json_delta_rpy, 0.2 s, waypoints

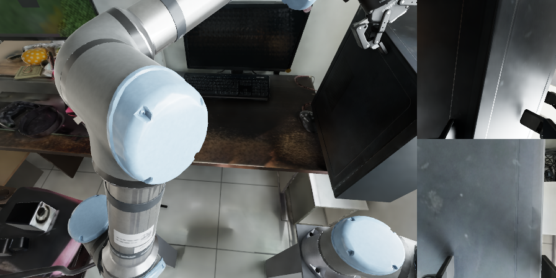R 375 -487 461, 10 30 -95, 3 -95 -30, 88. L 384 -388 479, -18 -74 -65, 19 -68 71, 88. Camera -111 -1 748, 57 9 -82, 10 -99 -4

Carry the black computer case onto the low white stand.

{"right": {"position": {"x": 0.9, "y": -17.8, "z": 3.7}, "rotation": {"roll": 0.3, "pitch": -0.4, "yaw": 0.4}}, "left": {"position": {"x": -3.6, "y": -25.1, "z": 6.9}, "rotation": {"roll": -0.5, "pitch": 0.1, "yaw": -0.2}}}
